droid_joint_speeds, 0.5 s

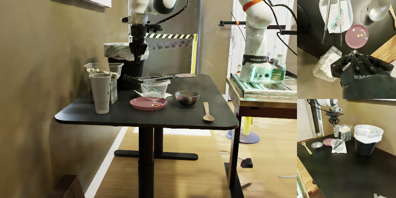R joints 0 29 26 -105 -14 134 -11, 600 275 222, 5 7 -100, -69 73 2, 13. Camera 328 1552 388, 16 -95 -27, -99 -17 0

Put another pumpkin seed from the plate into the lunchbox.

[0.08, 0.25, -0.11, 0.45, -0.03, -0.14, 0.19, 1.00]
